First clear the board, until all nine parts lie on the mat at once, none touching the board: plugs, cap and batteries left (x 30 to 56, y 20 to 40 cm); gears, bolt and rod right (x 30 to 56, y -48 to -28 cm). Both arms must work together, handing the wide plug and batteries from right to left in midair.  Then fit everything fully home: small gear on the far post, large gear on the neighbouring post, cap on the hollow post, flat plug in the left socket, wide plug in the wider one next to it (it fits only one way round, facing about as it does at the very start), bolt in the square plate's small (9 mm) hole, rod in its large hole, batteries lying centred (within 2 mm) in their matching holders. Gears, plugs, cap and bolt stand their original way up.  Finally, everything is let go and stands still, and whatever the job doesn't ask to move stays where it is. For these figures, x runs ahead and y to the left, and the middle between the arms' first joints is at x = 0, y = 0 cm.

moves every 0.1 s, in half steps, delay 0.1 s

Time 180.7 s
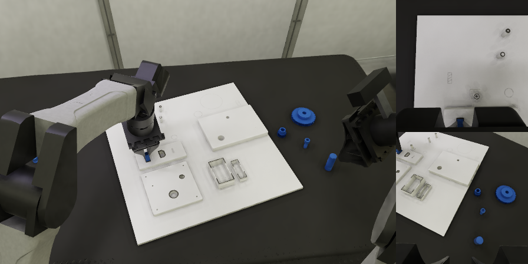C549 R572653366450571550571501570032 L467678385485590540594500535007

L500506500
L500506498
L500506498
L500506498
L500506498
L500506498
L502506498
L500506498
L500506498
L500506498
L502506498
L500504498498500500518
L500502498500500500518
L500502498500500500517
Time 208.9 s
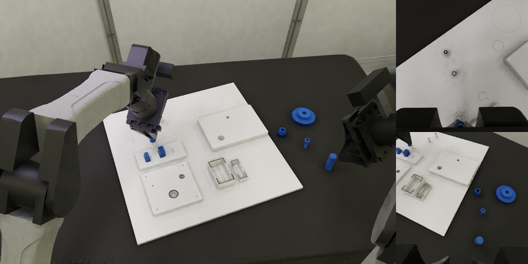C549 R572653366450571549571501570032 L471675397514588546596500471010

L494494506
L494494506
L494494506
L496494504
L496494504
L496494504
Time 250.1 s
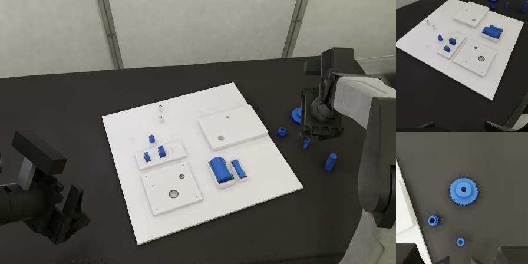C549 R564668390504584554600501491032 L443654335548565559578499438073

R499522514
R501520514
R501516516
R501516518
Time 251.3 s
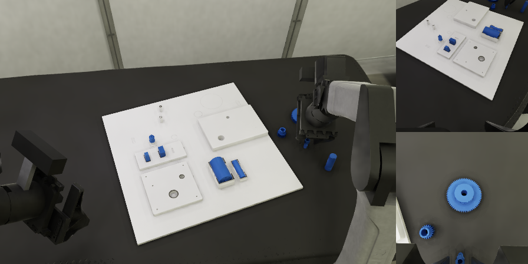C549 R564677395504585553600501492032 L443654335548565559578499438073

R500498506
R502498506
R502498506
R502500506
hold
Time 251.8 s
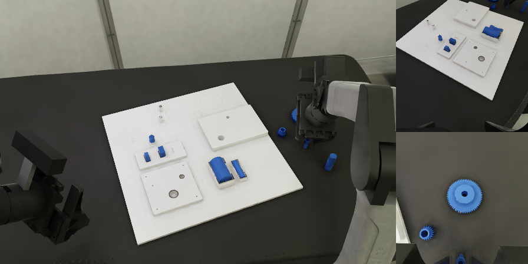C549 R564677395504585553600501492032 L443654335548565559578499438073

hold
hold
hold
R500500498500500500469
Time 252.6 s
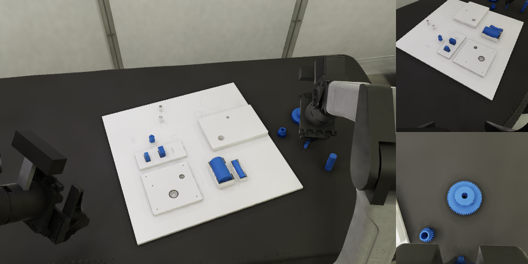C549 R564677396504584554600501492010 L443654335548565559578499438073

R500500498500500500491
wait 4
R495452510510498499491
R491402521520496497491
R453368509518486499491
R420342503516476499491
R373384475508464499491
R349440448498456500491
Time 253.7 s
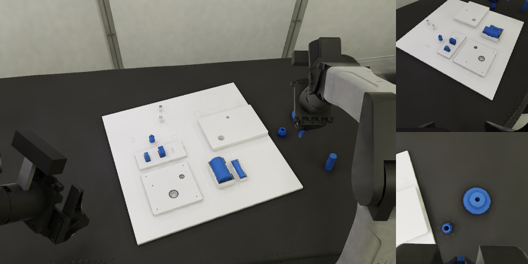C549 R555663394499583556600501500010 L443654335548565559578499438073

R336480433492452497491
R338492435494450498491
R340490437498452498491
R344490433498454498491
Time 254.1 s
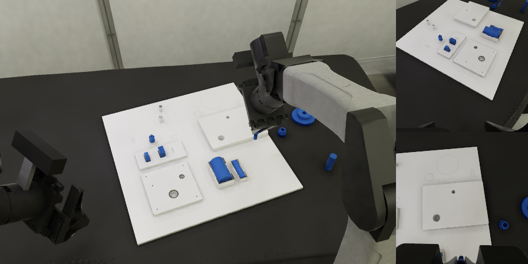C549 R526659386484585551596501529010 L443654335548565559578499438073

R348500434498454498491
R350510438498456498491
R377540456498464498491
R402566469498472498491
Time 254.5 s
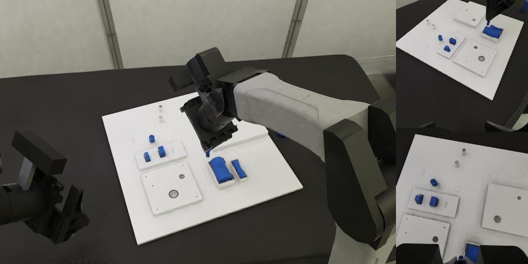C549 R499660374471585543583501555010 L443654335548565559578499438073

R441570482496484498491
R469568480494490496491
R491548481494496496491
R499530484494498496491
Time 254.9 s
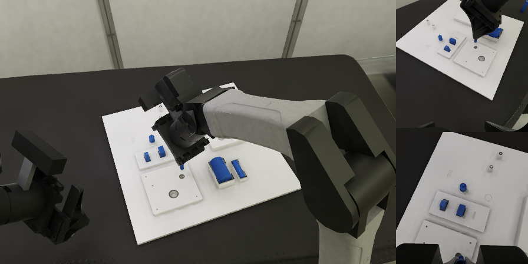C549 R488669372466585541577501563010 L443654335548565559578499438073

R505518488496498496491
R505516492
R505516492
R505516492
R505514492
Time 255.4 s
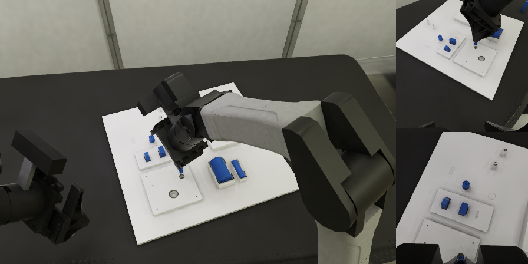C549 R487670371466585540577501564010 L443654335548565559578499438073

R502510494
R502506496
hold
hold
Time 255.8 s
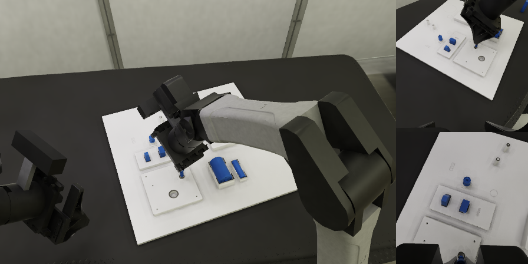C549 R488672370467586539577501564010 L443654335548565559578499438073

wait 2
R500500500
R502504502
R502506502498500500491
R502508502
R502510502
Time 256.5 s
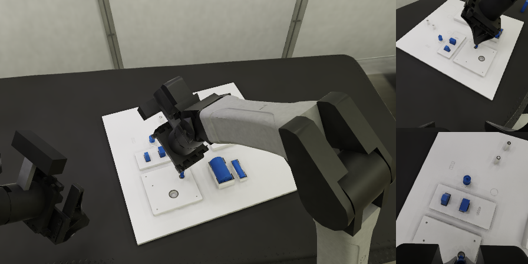C549 R488672370467586538577501564010 L443654335548565559578499438073

R502508502
R502506502
R502504502
R502504502
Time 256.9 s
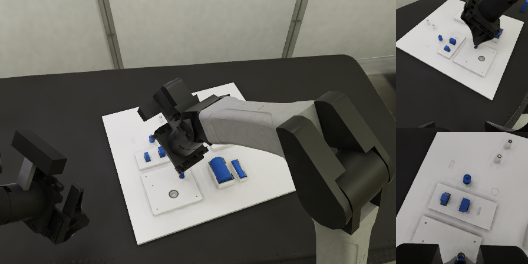C549 R488673370467586538577501564010 L443654335548565559578499438073

R502504502
R502504500
R502504500
R502504500
R502504500
R502504500
R502504498
R502504498
R502504498
R502504498
R500504500
hold
R500502502
R498504502500500500491
R498504502
R498506502
hold
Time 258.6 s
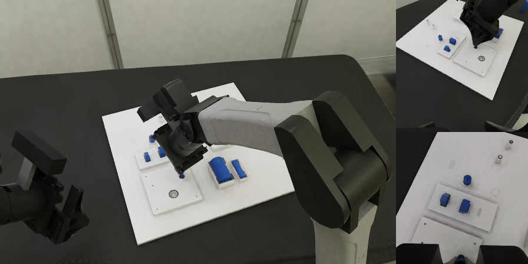C549 R488674371467586538577501564010 L443654335548565559578499438073

R500494500
R500492502
R500492500
R500492500
R500492500
R500492500
R500492502
R500492502
R500492502
R500492502
R500492502
R500492502
R500494500
R500498498500502500491
R502500498
R502502498498502498491
R502506498
R502508498
R502508498
R502508498
R502508498
R502508498
R502508498
R502508498
R500508496
R500508496
R500508496
R500508496
R500506496
R502506498
R502506498
R502508498
R500510498
R500510498498500498514
R502510498498500498514
R502506498498500500513
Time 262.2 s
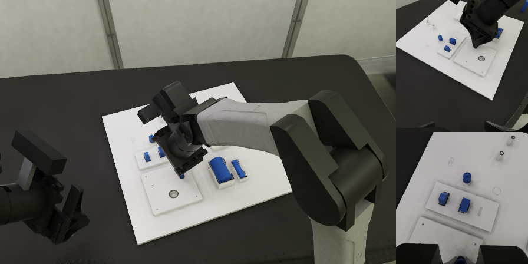C549 R488676370468587537577501564018 L443654335548565559578499438073

R498498504
R493494508
R494494506
R494494506
R496494506
R496494506
R496494506
R496494506
R493476508506498504500
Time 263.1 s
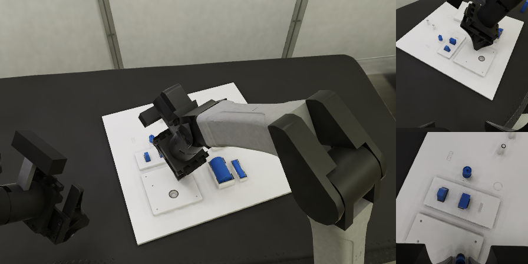C549 R488677370469588537577501564023 L443654335548565559578499438073

R496458506508498505500
R496442506508498507500
R496428504509500509500
R501400508515502511500
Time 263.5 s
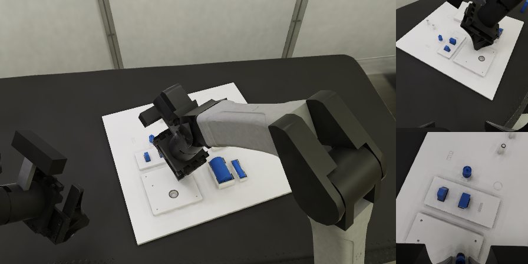C549 R489677369469588536577501564023 L443654335548565559578499438073

R509380513519504515500
R563394516517522511500
R615420522512538507500
R659460515504550502500
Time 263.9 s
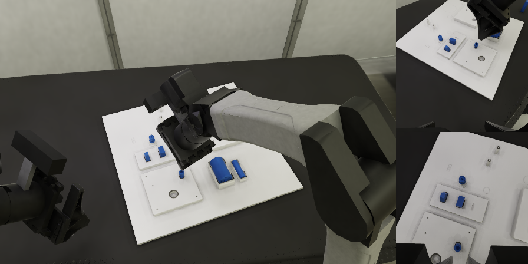C549 R493664370467584542580501560023 L443654335548565559578499438073

R678494502498554496500
R679508496498554496506
R677504498500554496506
R674500500502554496506
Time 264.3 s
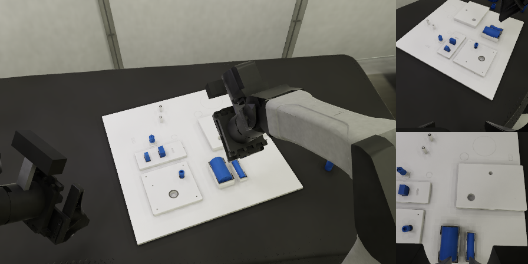C549 R521664372480585548594502535027 L443654335548565559578499438073

R672496504504554496500
R668494501506552496500
R664492501506550496500
R644490500506542496500
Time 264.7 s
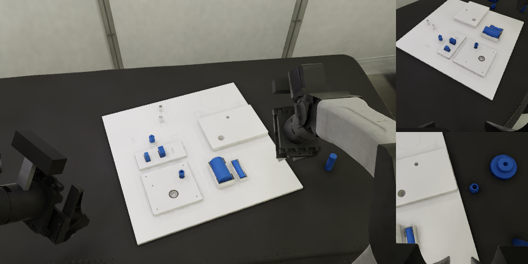C549 R546666373495586551600502507030 L443654335548565559578499438073

R626490499506534496500
R590490496504524496505
R568492497502516496505
R536492498502506498500
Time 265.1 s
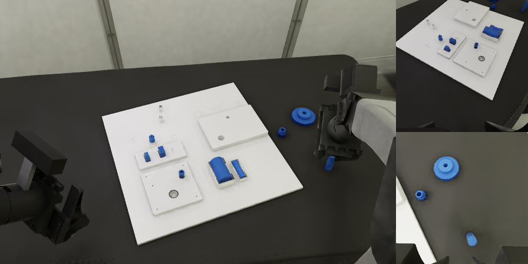C549 R570666373509585553598501481034 L443654335548565559578499438073

R520494501
R508492503
R506494502
R506494502
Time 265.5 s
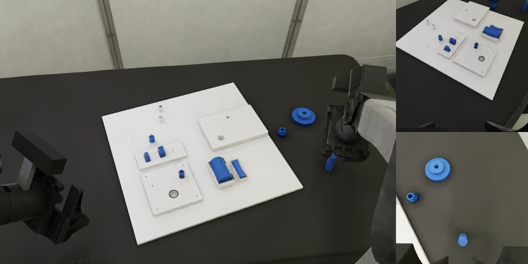C549 R572666373511584553598501478035 L443654335548565559578499438073

R506494502
R506494502
R504494502
R502494502
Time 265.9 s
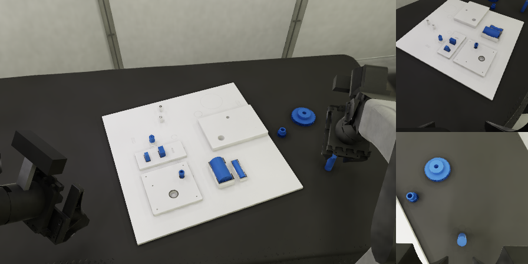C549 R573666373511584553598501479035 L443654335548565559578499438073

R502494504
R502494504
R502494504
R500494502
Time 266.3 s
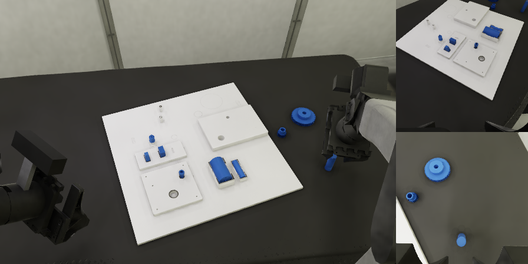C549 R573665373511584553598501479035 L443654335548565559578499438073

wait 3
R501510508
R503522516
R503522514
R501528510
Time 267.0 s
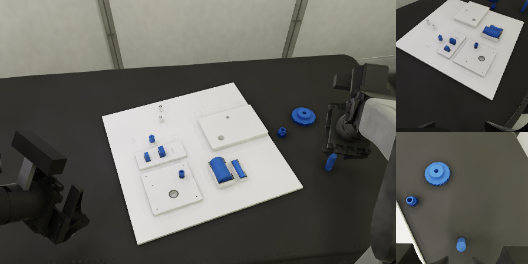C549 R573666375511583554598501479035 L443654335548565559578499438073

R501528512
R501530512
R499530508
R498524504
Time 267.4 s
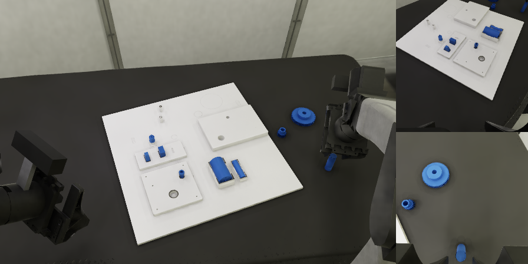C549 R574669378511583554598501479035 L443654335548565559578499438073

R498522504
R500524504
R500526506
R498526504
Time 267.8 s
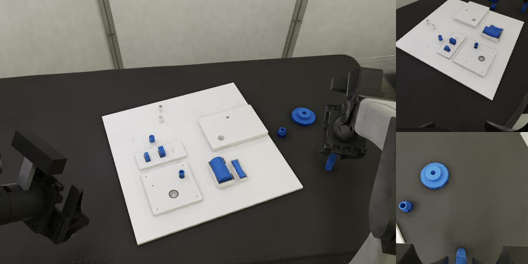C549 R574671379511583554598501479035 L443654335548565559578499438073

R498522500
R496516498
R496514496
R496514496
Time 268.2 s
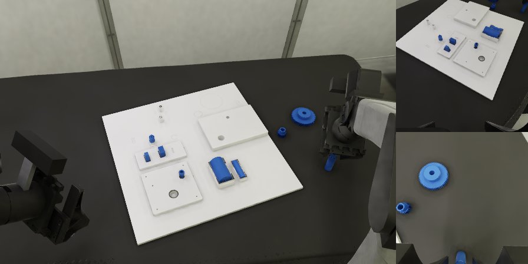C549 R574672380511583554598501479035 L443654335548565559578499438073

R496514496
R496514496
R496512496
R496512494
R496508494
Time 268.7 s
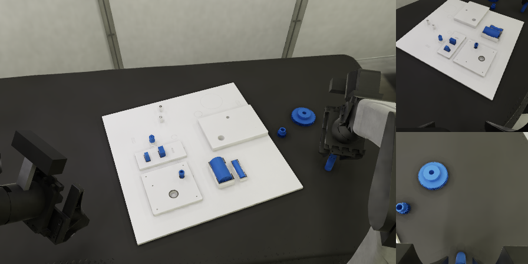C549 R575673380511583554598501479035 L443654335548565559578499438073

R496506494
R498508494
R498506494
R498506496
R500504498
R500502498
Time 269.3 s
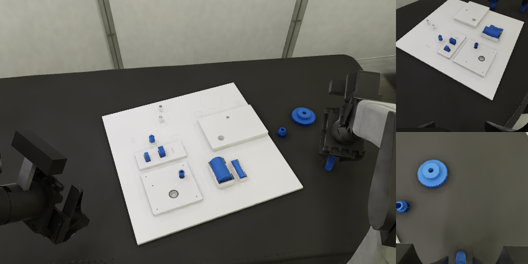C549 R574673379511584553598501479035 L443654335548565559578499438073

hold
hold
hold
hold
R500498502500500500466
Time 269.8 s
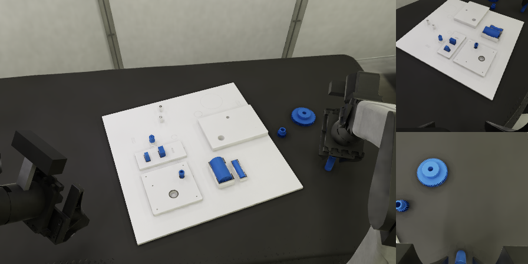C549 R574674379511584553598501479035 L443654335548565559578499438073

R500498500500500500466
R500498502500500500481
R500498502500500500488
R500498502500500500488
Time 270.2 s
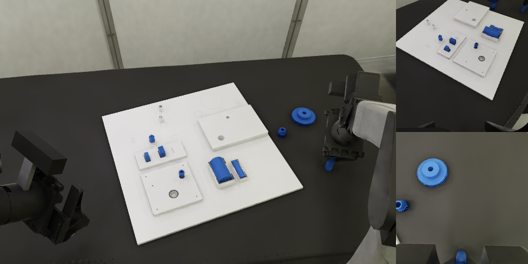C549 R574674379511584553598501479013 L443654335548565559578499438073

R500498502500500500488
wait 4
R497450514512498497490
R494402528522496496490
R458368521520484495490
R425346517520474495490
R376388490510460497490
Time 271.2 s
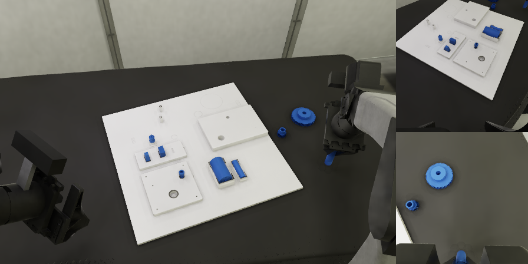C549 R571665379508584554599501483013 L443654335548565559578499438073

R350442464498452498490
R335478453494448498490
R336482459500448498490
R338474465506448500490
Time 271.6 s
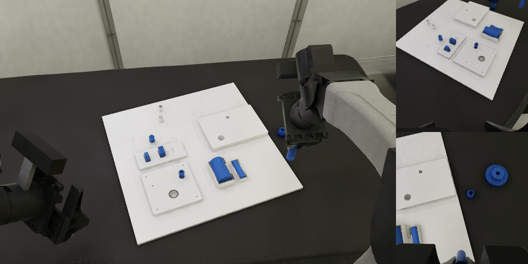C549 R544657373493586551599501513013 L443654335548565559578499438073

R340472463506450500490
R340472465506450500490
R336474471506452500490
R342500469502452498490
